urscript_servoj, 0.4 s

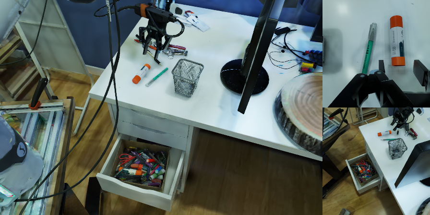R joints 54 62 -3 -62 0 95 -3, 389 484 75, -27 -42 -86, -83 55 -1, 49. Camera 362 -338 748, 5 63 -78, 100 -9 0
servoj([0.9457, 1.0872, -0.0595, -1.0877, 0.0049, 1.6508, -0.0528])
rq_move(114)

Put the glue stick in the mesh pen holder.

servoj([0.9541, 1.1205, -0.0502, -1.0504, 0.0148, 1.6488, -0.0352])
